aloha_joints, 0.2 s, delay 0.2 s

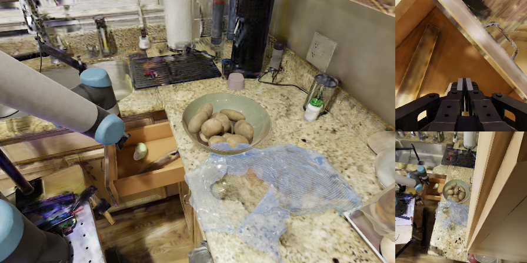R joints -155 -79 136 -147 -90 172, 296 289 -28, 0 0 -100, -55 83 0, 2. Camera 259 -353 606, 36 62 -70, 86 -50 0
[-2.697, -1.374, 2.382, -2.573, -1.570, 2.999, 0.03]

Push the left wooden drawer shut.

[-2.695, -1.444, 2.448, -2.571, -1.568, 3.210, 0.00]
